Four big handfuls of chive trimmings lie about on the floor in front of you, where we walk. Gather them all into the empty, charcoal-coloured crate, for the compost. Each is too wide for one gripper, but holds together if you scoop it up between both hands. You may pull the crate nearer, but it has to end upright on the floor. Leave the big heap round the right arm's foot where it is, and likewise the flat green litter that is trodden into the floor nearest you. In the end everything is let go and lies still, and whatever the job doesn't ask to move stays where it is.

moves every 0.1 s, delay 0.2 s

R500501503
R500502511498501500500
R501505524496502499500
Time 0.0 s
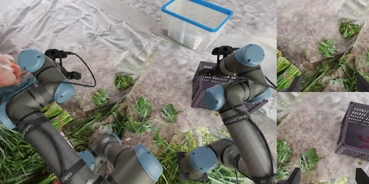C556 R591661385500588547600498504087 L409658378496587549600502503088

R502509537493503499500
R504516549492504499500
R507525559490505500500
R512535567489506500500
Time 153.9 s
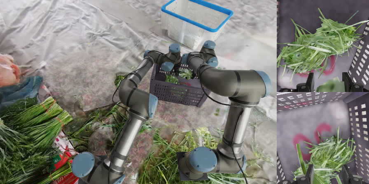C556 R610752458492599493459491409048 L580754469524596511501489599049

R498511500 L507508496
R498512500499500500500 L507509496
R498511501 L507509497
R499511501498499500500 L507509496499501498500
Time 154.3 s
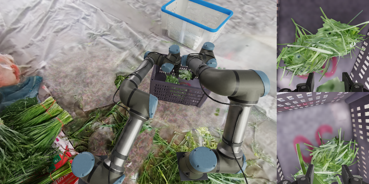C556 R610756458493600493459491409048 L581758468524597509500490600049

R498511501 L507510496
R498511501 L507510496
R498511501499500500500 L507510496
R499511500 L507509496499501499500
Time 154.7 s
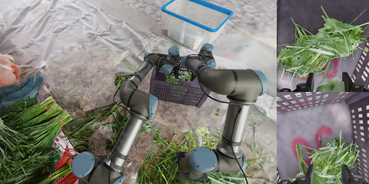C556 R611760458494599491459489409048 L581762468525597509500491600049

R499511500 L507509495
R499510501 L507509496
R499511501499500500500 L507508496499500499500
R499512500 L507510496
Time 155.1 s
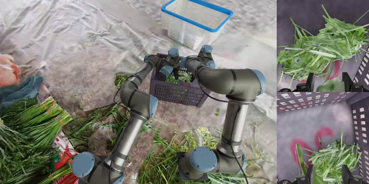C556 R611763458494599490459489410048 L581766468525597508501492600049

R499511500499499499500 L507509496499500498500
R499511500 L507509496
R499512500 L507510496498501499500
R498512501499500500500 L506510496
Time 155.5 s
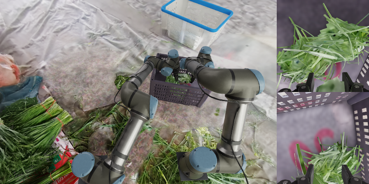C556 R612767458495599489459488410048 L582770468526596507500493600049

R498512501 L507509496
R498511501 L506509496
R498510501499499500500 L507509496499500498500
R498510500 L507508496
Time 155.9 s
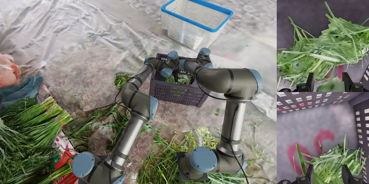C556 R612771458496599488459488410048 L582774468525597506500494600049

R499511500 L507509496
R498511501499500500500 L506509497
R498512501 L507510496499501499500
R499511501 L507509497
